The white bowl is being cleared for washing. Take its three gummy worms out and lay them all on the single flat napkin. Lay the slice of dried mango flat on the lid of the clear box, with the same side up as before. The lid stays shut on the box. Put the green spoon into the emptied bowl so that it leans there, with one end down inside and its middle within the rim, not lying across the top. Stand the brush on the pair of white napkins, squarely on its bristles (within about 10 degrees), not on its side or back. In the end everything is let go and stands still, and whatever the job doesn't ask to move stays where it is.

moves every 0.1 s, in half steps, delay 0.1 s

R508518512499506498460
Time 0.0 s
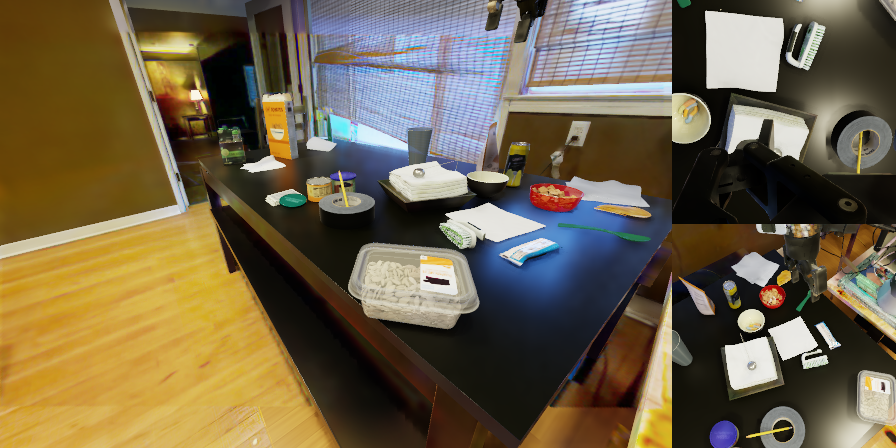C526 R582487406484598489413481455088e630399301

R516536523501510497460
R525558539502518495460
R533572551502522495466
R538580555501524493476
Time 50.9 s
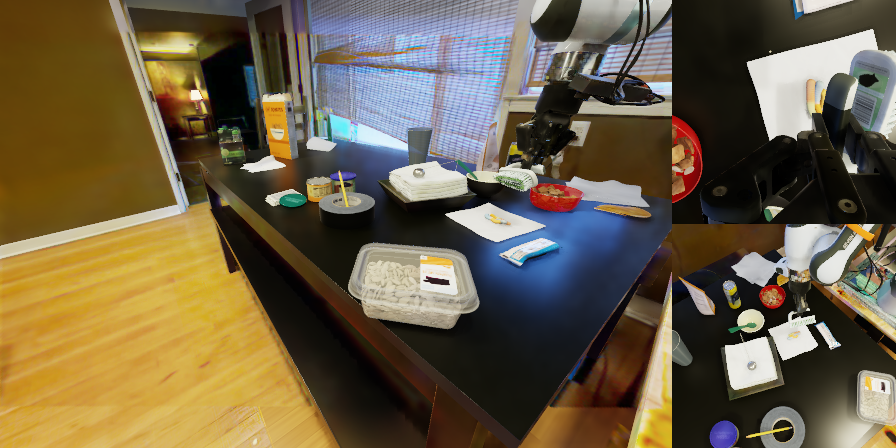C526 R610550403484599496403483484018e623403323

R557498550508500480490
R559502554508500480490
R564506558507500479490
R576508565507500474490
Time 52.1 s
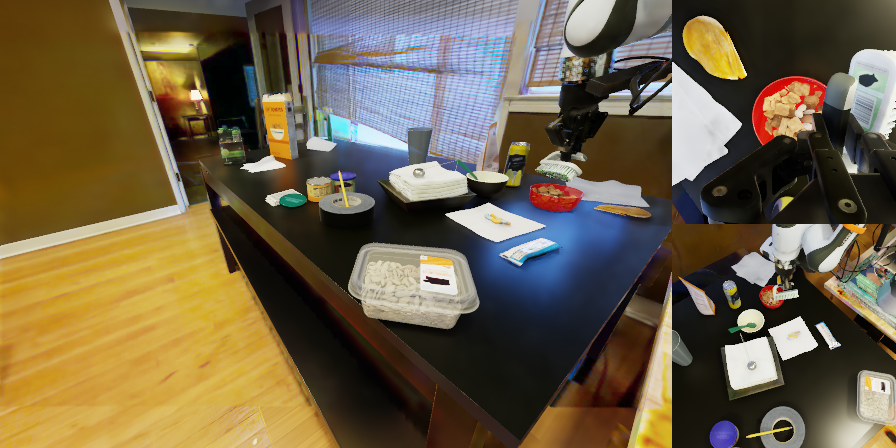C526 R642547417520598502403520486018e626405329

R556518560506498480490
R558518561504496480490
R564518563505496478490
R575516568505496473490
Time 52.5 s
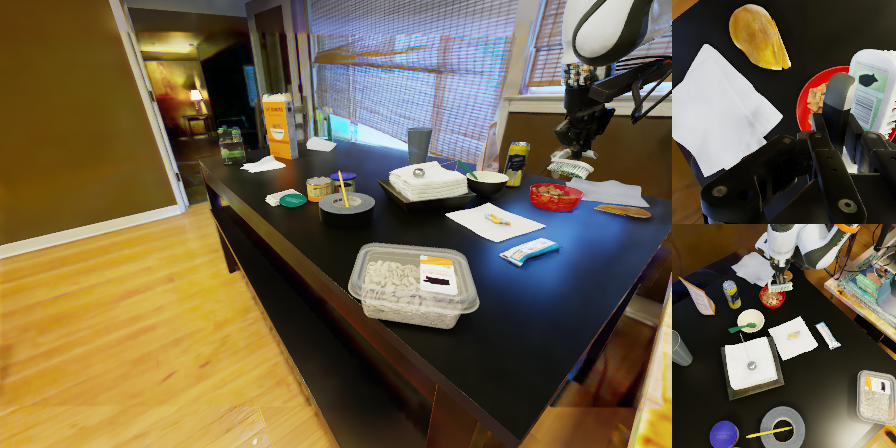C526 R653547422532595504406532487018e626407333

R557518559504498480490
R560518560503498479490
R565518562504496476490
R576518565504496471490
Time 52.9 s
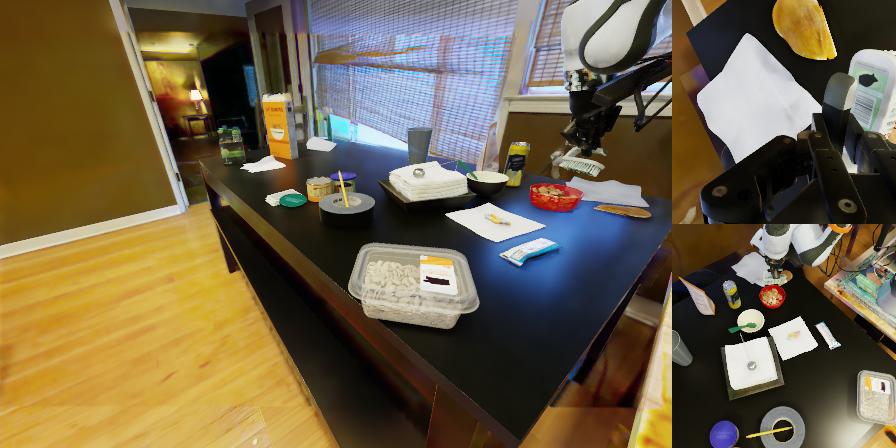C526 R664547427542591506410543488018e625410338

R558520556502496477490
R559526558502498477490
R565528560501498475490
R576530565501496470490
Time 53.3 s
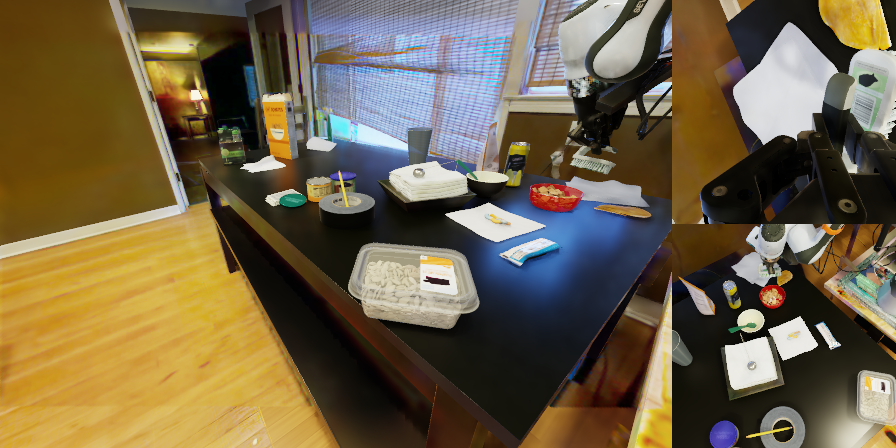C526 R674547432552585508416553489018e624413343

R558530556499496476490
R561538557501496475490
R564542558500496473490
R574546562503496470490
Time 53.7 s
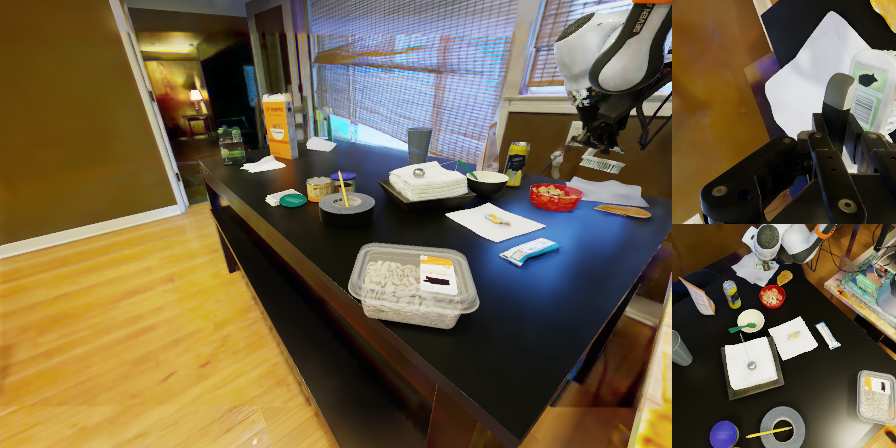C526 R685549437562578509423563490018e623419350

R556544555501496475490
R556552557501496475490
R555558558501496475490
R556560557500494473490
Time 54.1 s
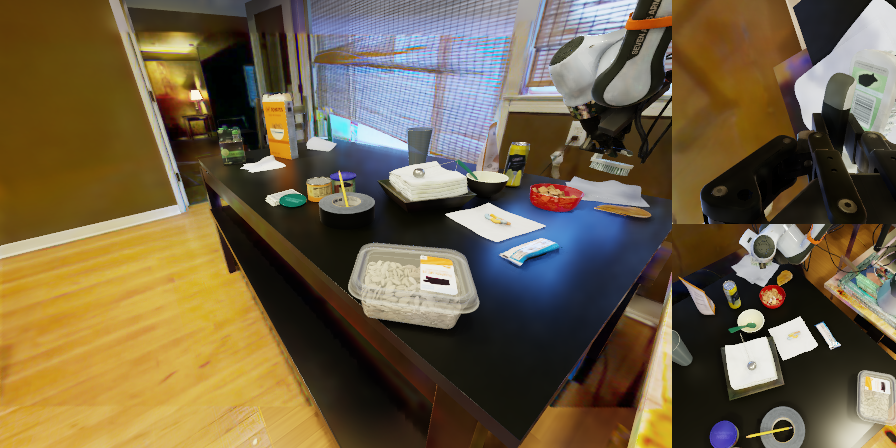C526 R695552442572569510431572492018e620426358

R548566553500494478490
R535570545500494482490
R524568540500494487490
R512554534497494490490
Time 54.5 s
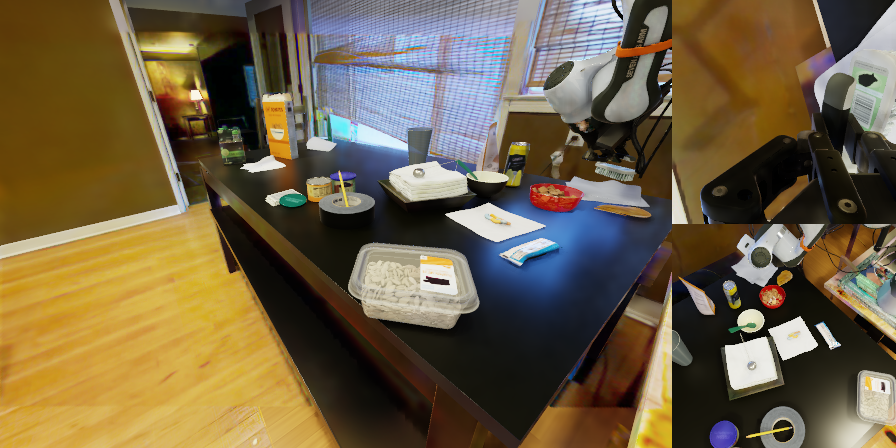C526 R703558446578561510439579493018e618435365

R503552530497494495490
R499548525498494496490
R496548520
R497544517
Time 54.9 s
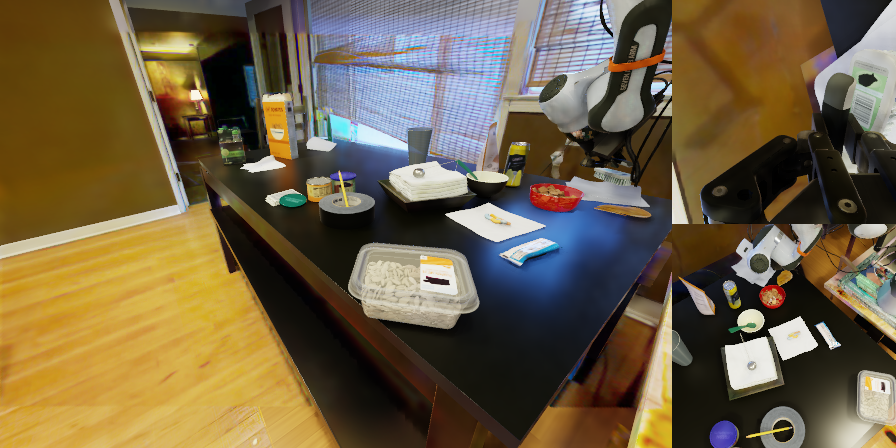C526 R704561448580559511442581493018e617440368

R496546515497494499490
R494548516496494502490
R494544514496494502490
R492544515496494502490
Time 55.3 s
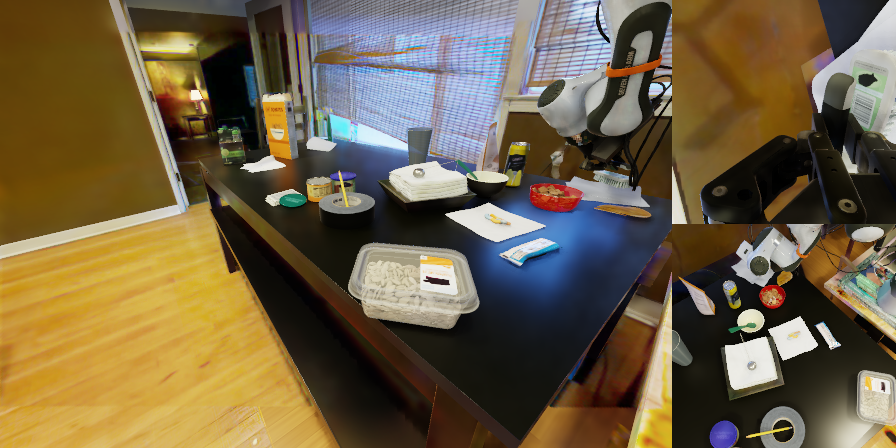C526 R705563448581558511442581493018e617442369

R492546515496494502490
R492544515497494504490
R492542515499494503490
R491538513499496503490
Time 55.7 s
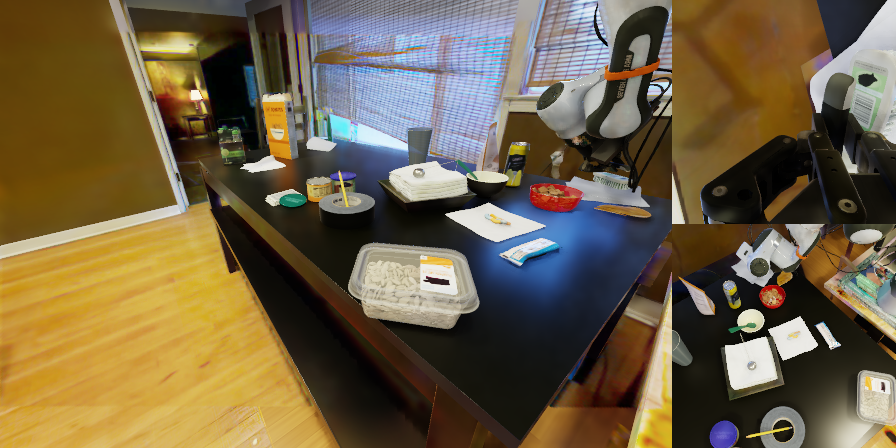C526 R705564448581558511443582493018e617443369

R491538513497494504490
R491536513497494504490
R491536513497494504490
R493532512497496504490
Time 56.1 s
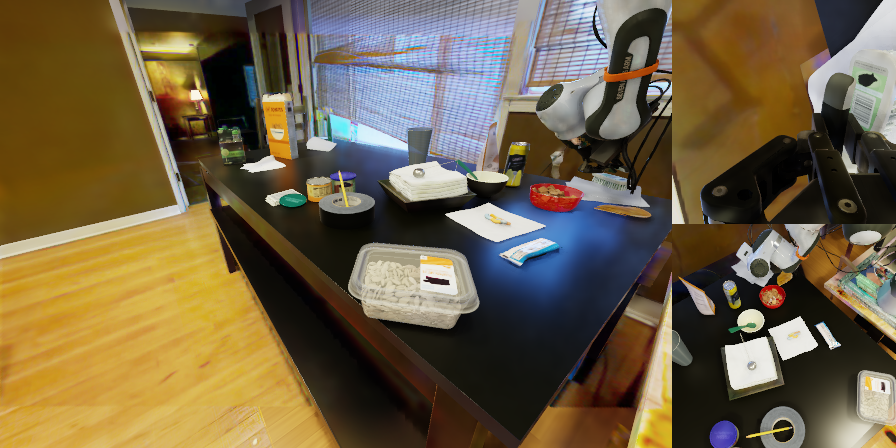C526 R705566448581558511443582493018e617444370

R495526509
R496516506
R499508503
hold
